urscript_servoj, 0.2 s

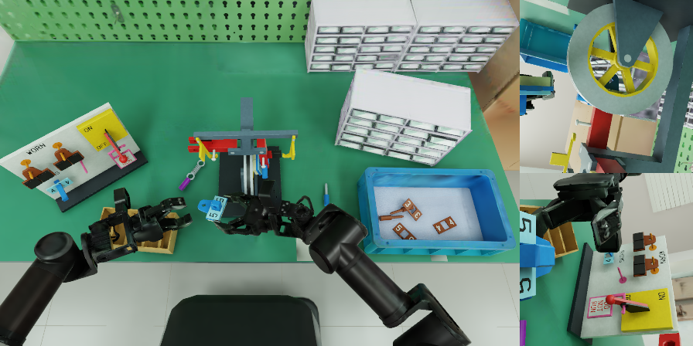R joints -18 -28 43 -106 -36 27 30, 410 86 179, 20 95 -26, 95 -25 -20, 70. L joints -2 55 -23 -88 140 54 -9, 406 172 188, 41 -91 -6, 20 3 98, 71. Camera 138 -19 990, 43 1 -90, 2 -100 0
servoj([-0.3093, -0.4920, 0.7505, -1.8426, -0.6284, 0.4646, 0.5257]) # right
rq_move(86) # right
servoj([-0.0409, 0.9543, -0.4032, -1.5303, 2.4518, 0.9440, -0.1534]) # left
rq_move(82) # left

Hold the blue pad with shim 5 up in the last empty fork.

rq_move(184) # right
servoj([-0.0917, 0.8885, -0.4368, -1.5041, 2.4249, 0.9354, -0.1348]) # left
rq_move(180) # left
